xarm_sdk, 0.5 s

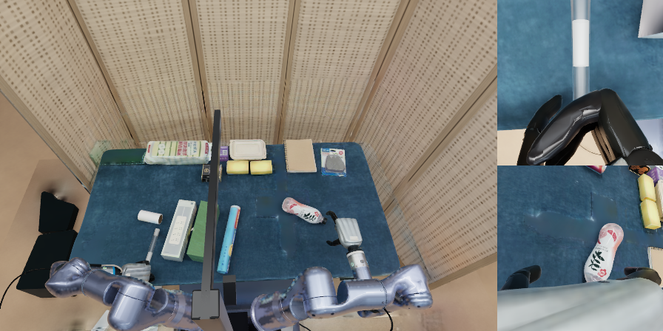R 307 -373 178, 39 53 -75, 89 -2 45, 97, tips -12 76 137, -18 158 142, -26 78 89, -36 77 70, -51 83 61. L 194 373 18, 11 13 -99, -14 -98 -15, 44, tips 23 87 121, 42 125 140, 37 73 85, 46 78 65, 62 74 56. Camera -146 -46 1272, 57 -1 -82, -2 -100 0
right.set_servo_cartesian([306.8, -372.9, 177.9, 149.2, -28.8, 105.0])
right.set_gripper_position(850)
right.move_thumb(-12.3, 75.9, 136.9)
right.move_index(-17.7, 158.1, 141.6)
right.move_middle(-25.6, 77.8, 89.3)
right.move_ring(-36.0, 77.0, 69.7)
right.move_little(-51.2, 83.4, 60.5)
left.set_servo_cartesian([193.9, 372.6, 18.1, -171.6, -4.8, -9.0])
left.set_gripper_position(388)
left.move_thumb(22.6, 87.4, 120.6)
left.move_index(41.9, 124.9, 140.1)
left.move_middle(36.6, 73.4, 85.3)
left.move_ring(45.9, 77.8, 64.5)
left.move_little(62.0, 74.2, 55.7)

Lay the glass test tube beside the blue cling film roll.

left.set_servo_cartesian([194.1, 372.3, 11.0, -171.7, -4.9, -9.0])
left.set_gripper_position(363)
left.move_thumb(22.6, 87.3, 120.7)
left.move_index(41.9, 125.0, 140.2)
